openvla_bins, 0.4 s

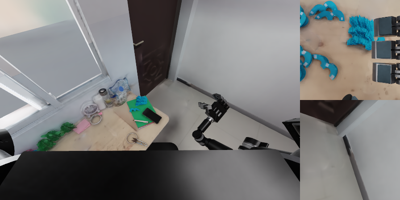R 473 25 871, -18 -8 98, -98 14 -17, 114, tips -112 -40 144, -162 -174 130, -136 -195 131, -109 -214 123. L -382 435 482, -26 68 69, -5 -72 70, 40, tips -110 66 131, -106 110 131, -83 130 131, -61 150 124. Base. Camera 819, -1 -59 -81

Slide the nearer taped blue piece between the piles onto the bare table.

128 128 128 128 128 128 255 128 128 128 128 128 128 128 128 128 128 128 128 116 139 140 124 129 140 77 128 128 128 132 123 126 131 124 127 131 123 127 128 128 128
